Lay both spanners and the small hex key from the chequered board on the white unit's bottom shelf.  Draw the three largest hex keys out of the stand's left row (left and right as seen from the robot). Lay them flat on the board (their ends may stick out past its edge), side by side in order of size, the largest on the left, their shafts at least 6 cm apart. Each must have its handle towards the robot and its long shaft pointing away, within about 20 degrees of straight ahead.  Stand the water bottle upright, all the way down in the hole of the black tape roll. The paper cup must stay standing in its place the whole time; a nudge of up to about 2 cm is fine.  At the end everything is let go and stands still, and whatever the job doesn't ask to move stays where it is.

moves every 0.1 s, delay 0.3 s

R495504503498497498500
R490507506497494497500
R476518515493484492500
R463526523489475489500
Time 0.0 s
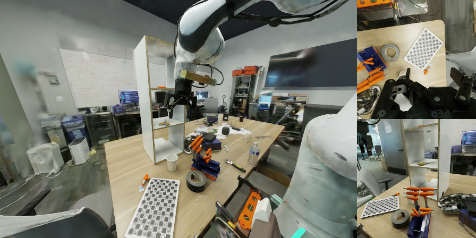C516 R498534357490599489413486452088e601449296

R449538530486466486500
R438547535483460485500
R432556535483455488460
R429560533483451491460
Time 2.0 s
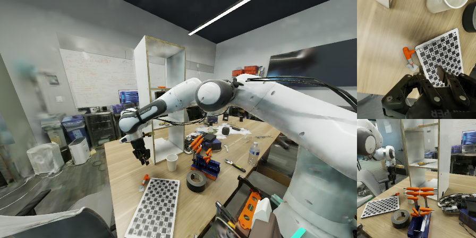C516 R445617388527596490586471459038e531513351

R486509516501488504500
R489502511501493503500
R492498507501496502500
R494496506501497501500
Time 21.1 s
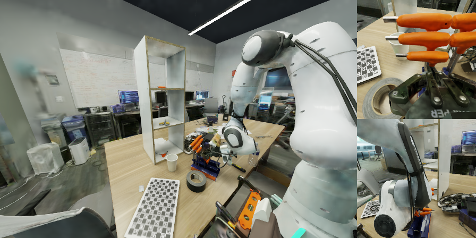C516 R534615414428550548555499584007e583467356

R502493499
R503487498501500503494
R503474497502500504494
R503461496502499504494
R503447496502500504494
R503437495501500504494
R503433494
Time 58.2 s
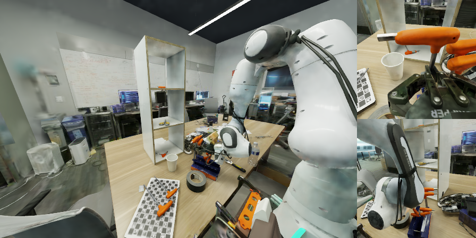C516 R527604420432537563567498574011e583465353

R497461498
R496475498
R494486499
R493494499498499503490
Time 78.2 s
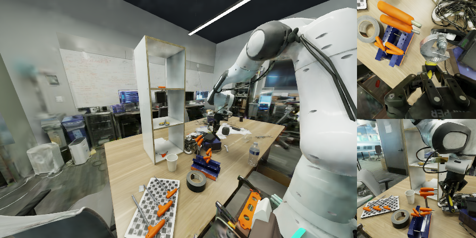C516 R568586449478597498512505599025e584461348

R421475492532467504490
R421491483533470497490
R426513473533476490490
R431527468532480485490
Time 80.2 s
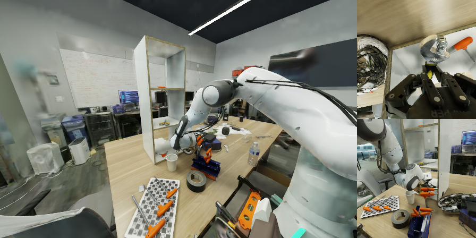C516 R488630465473582551407491464025e546506365

R479516532504491497490
R480513528503494499490
R482509524503496500490
R484506521503497501490
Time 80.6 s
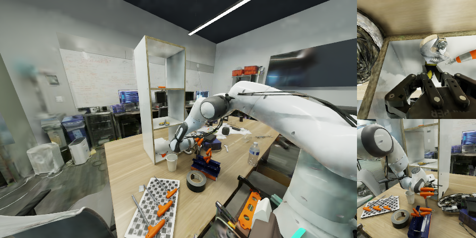C516 R484639474472582551413501451025e546519369

R486504518502497501490
R488502516502498501490
R491500514
R493499512
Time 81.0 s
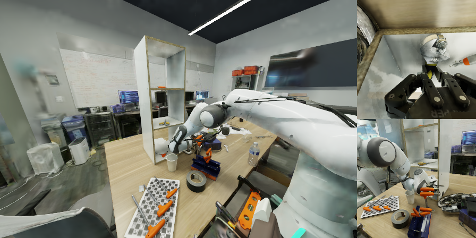C516 R481643479472581551415503448025e546528370

R494499509
R495499507
R496499506
R497499505
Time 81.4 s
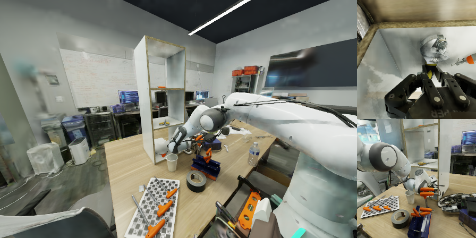C516 R479644481471581551415503448025e546532370

R497499504
R498499504
R498499503
R498499501
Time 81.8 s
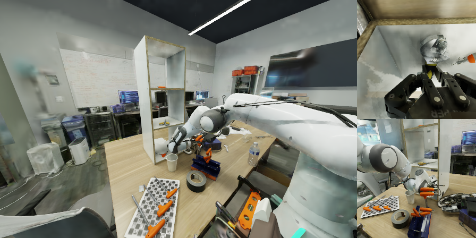C516 R478644482471581552415504447025e547533370

R498499500
R498499499
R498499499
hold
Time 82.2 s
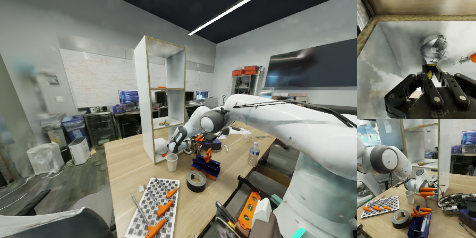C516 R478644483471580552416504446025e547534371

hold
hold
hold
hold
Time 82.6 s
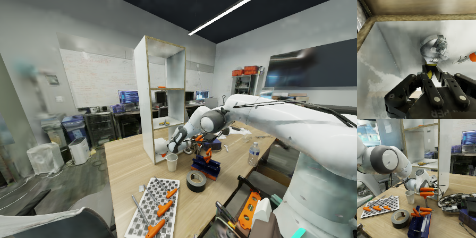C516 R478644483470580552415503447025e547534371

R501500500500500500517
R501500500500500500517
R501500500500500500517
R501500499500500499511
R503495495
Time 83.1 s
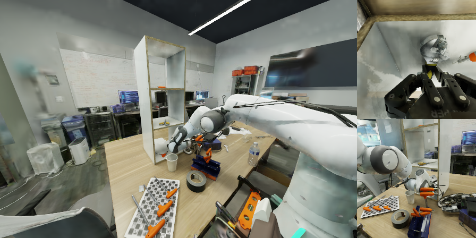C516 R478644483470580552415503447028e547534371

R505490490
R508482483499501500500
R511475475
R512473464496507502500
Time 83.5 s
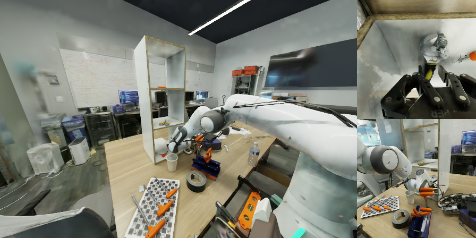C516 R478643483470580552415503447042e547533371

R512474456493511504500
R512477449490517505500
R514480447489521506500
R519477441487526507500
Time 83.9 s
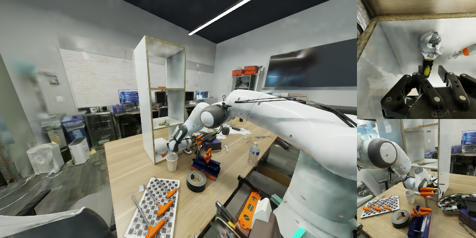C516 R478639480470580552414500449042e546527370

R524473436485531507500
R537462437485531504500
R548453438484530501500
R564441452488521494500
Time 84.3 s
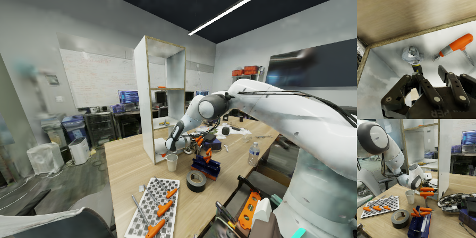C516 R477635467473584548406488468042e542514363

R576433465492513488500
R585429484498502481500
R588430497501493477500
R586435509504485474500
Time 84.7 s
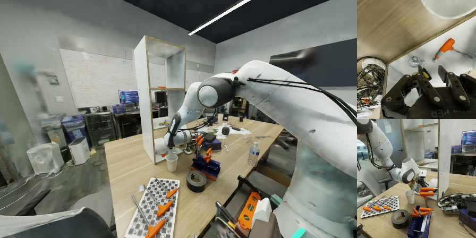C516 R485624455484588544401486493042e537498351

R583440517506478473500
R582447523507476473500
R582452525507475474500e517476491
R583463525507479478500
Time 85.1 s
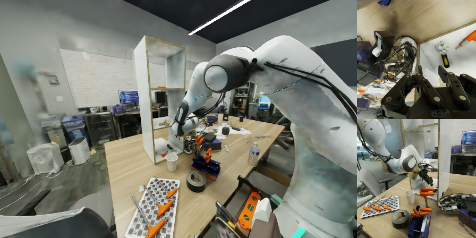C516 R508603460502588547402510485042e540483341

R584471525508481482500
R585485521508487488500
R587496519508492493500
R585508516507499498500
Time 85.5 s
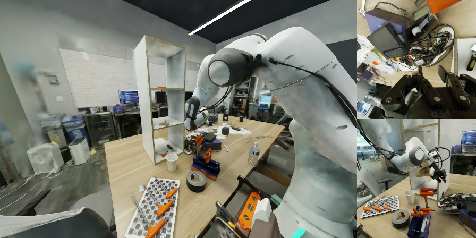C516 R533590471514582556413538467042e545478341

R582517513507503502500
R579529510506508507500
R578538509506512511500
R577545507506517515500
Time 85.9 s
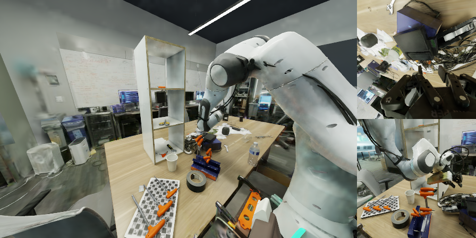C516 R560590478518576562418546467042e550479348

R576549505506521518500
R572553504506524520500
R569555505506526522500
R564556506506526523500
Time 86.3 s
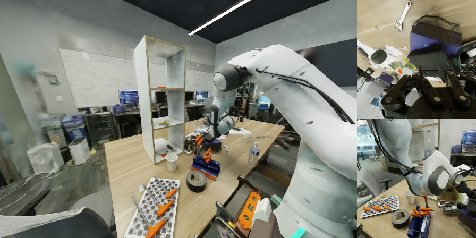C516 R585602479519576562410539481042e560483362

R562556506507526523500
R553548507506523520500
R544541507506519517500
R530527508505514513500
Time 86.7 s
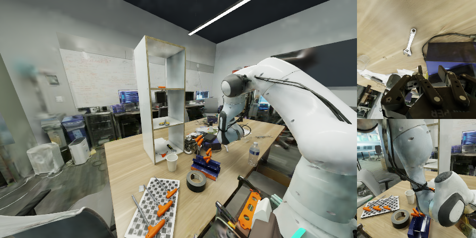C516 R607621478519580557402518507042e576492375

R518517508505510509500
R508507508504505505500
R502501507504502503500
R500499505504501501500
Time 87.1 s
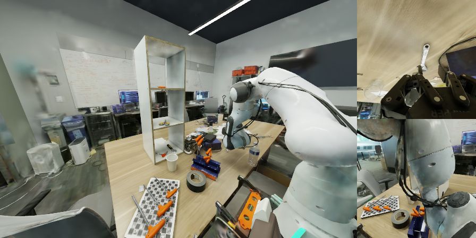C516 R621634477517581555404502527042e591500382

R501498504503501501500
R503498502
R504498502
R504499501
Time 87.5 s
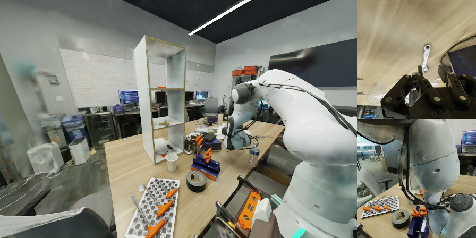C516 R622635479516581556404498529042e593502383

R503500501
hold
hold
hold
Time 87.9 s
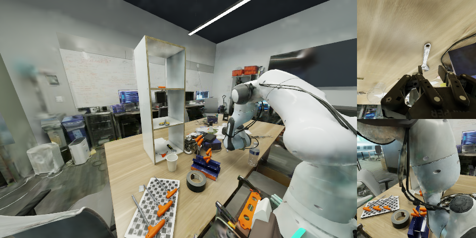C516 R622635479516580557405498530042e594502383

hold
hold
hold
hold
